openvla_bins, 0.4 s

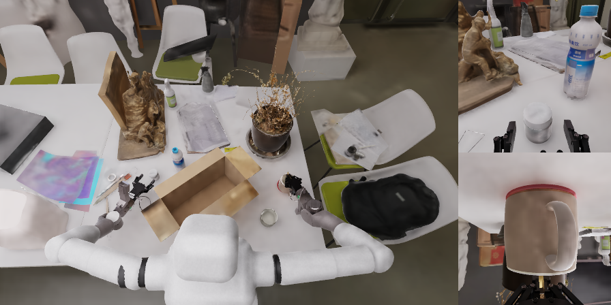R 311 123 1331, -24 -53 81, -97 21 -14, 5. L -435 141 1350, 42 -67 61, 90 37 -21, 66. Camera 1305, 1 -52 -86

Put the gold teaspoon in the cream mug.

128 128 128 128 128 128 78 128 128 128 128 128 128 240
